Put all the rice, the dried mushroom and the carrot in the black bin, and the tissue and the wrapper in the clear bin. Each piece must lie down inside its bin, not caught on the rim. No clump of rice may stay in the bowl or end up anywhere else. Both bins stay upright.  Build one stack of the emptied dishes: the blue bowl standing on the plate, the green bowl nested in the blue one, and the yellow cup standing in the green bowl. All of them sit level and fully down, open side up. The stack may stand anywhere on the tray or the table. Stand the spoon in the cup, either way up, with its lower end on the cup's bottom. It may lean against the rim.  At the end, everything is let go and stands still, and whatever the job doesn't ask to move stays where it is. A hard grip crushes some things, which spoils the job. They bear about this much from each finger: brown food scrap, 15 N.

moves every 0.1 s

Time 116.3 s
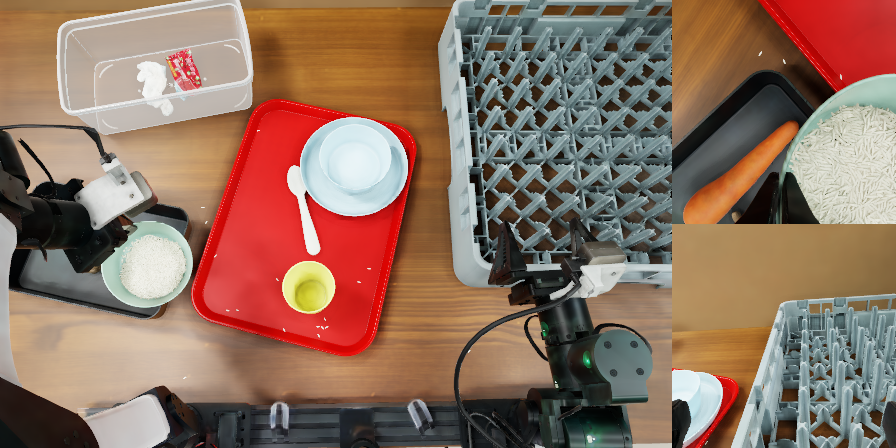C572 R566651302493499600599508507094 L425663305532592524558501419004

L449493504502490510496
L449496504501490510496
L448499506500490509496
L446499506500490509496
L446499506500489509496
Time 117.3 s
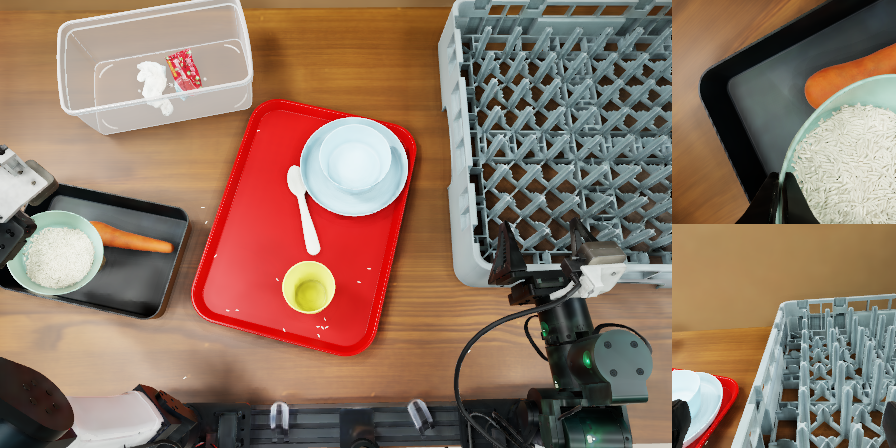C572 R566651302493499600599508507094 L388663306504594533578518440004

L445500504500486509496
L445501503500485510496
L450501502499486509496
L465501500499489513496
L478501500498493519496
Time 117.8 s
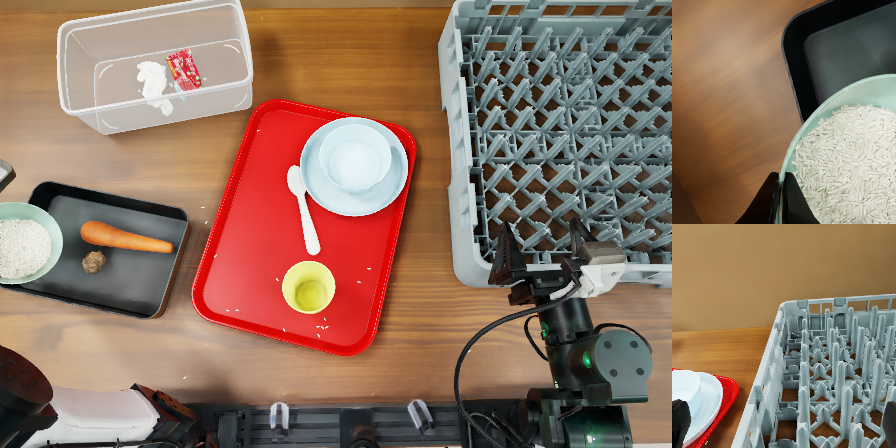C572 R566651302493499600599508507094 L371663308484592536583532453004

L493505496497495522496
L506505492495496523496
L508502492496496524496
L506501491495496525496
L507502491495495525496
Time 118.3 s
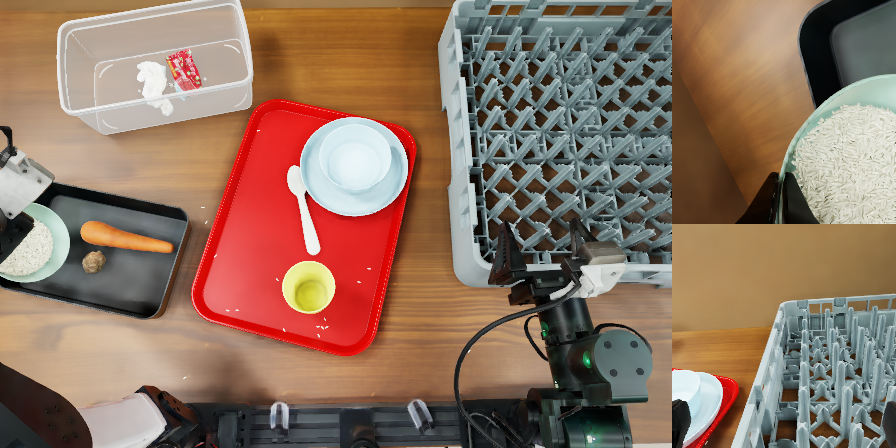C572 R566651302493499600599508507094 L377664309458582538569556454004

L508503490494495526496
L509502489495494526496
L508501488495493527496
L507498488494493528496
L507496488494493528496
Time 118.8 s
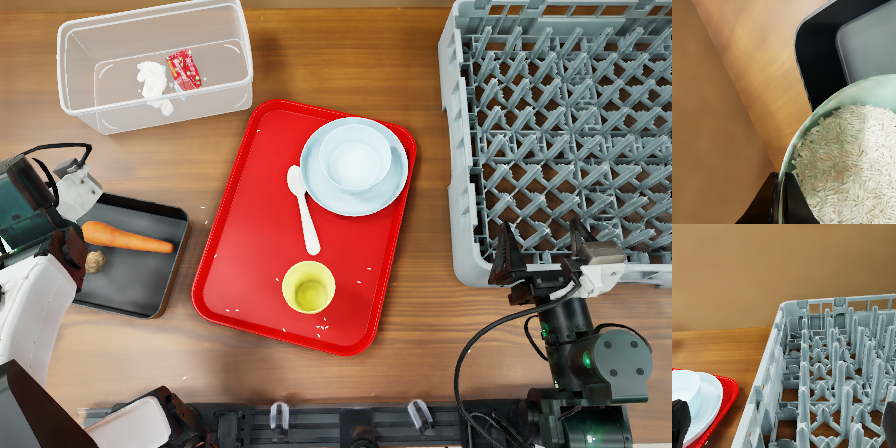C572 R566651302493499600599508507094 L386666310434564539547576455004

L506492487493493528496
L505489486493493529496
L504487486493492529496
L504490485491492527496
L501497484489492520496
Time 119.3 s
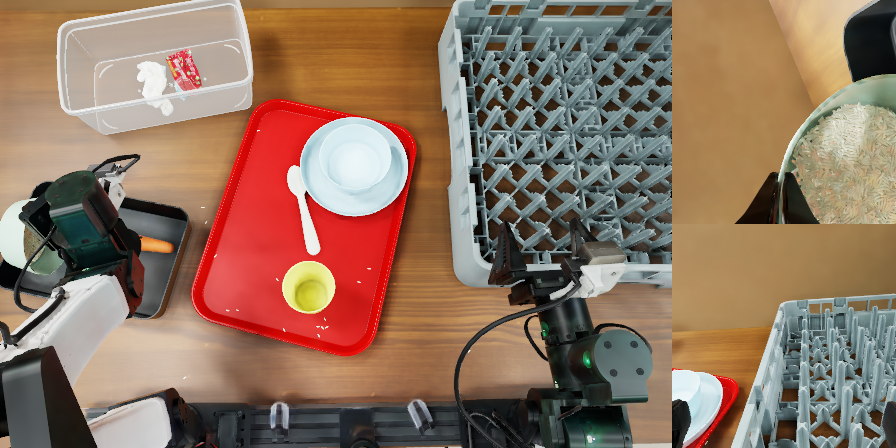C572 R566651302493499600599508507094 L392660310416536541519590460004

L501501484487492517496
L501499488490492516496
L502500490490493516496
L501503489489494512496
L501505489488494511496
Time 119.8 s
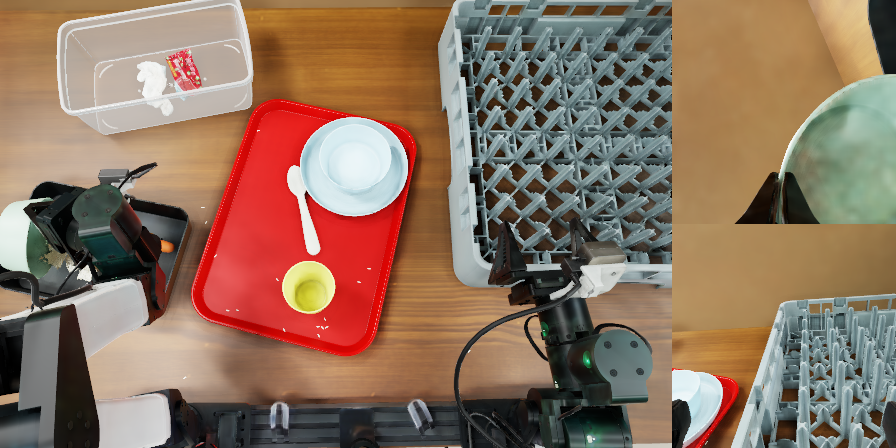C572 R566651302493499600599508507094 L394657309409520538503591460004

L503503491490495512496
L504505493489495512496
L502510492487495508496
L499510492487495504496
L498508493491495502496
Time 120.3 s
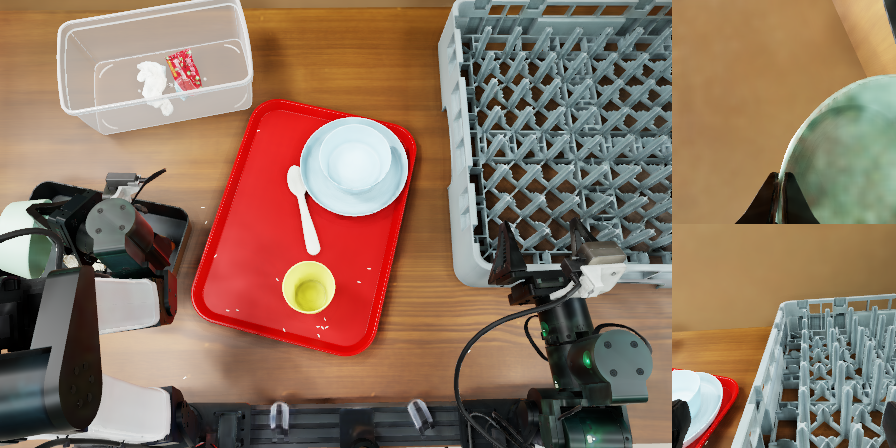C572 R566651302493499600599508507094 L396656309407511536494590457004

L498506495494496502496
L498506496494497501496
L498507496494497501496
L499506496496497501496
L499504498497498500496
